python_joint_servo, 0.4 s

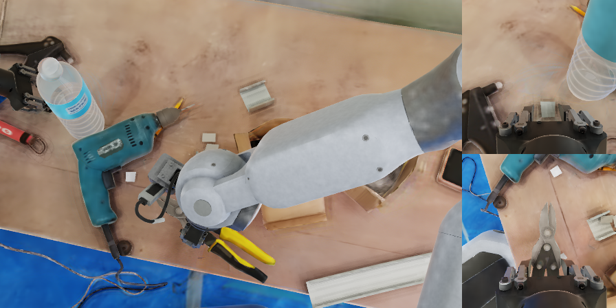R joints -134 -69 86 121 140 -36 38, 298 -1 83, 6 11 -99, 83 -56 -1, 48. L joints 4 -46 29 -50 -11 6 71, 601 279 12, 10 -50 -86, -98 -20 0, 41. Camera 117 -39 992, 32 -3 -95, -8 -100 0
right.servo_j([-2.344, -1.205, 1.500, 2.114, 2.451, -0.634, 0.661])
right.gripper.move(0.048)
left.servo_j([0.078, -0.807, 0.514, -0.874, -0.183, 0.103, 1.242])
left.gripper.move(0.041)

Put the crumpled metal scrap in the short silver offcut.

right.servo_j([-1.892, -1.110, 1.220, 2.107, 2.076, -0.740, 0.017])
right.gripper.move(0.006)
left.servo_j([0.068, -0.801, 0.553, -0.869, -0.202, 0.098, 1.231])
left.gripper.move(0.000)
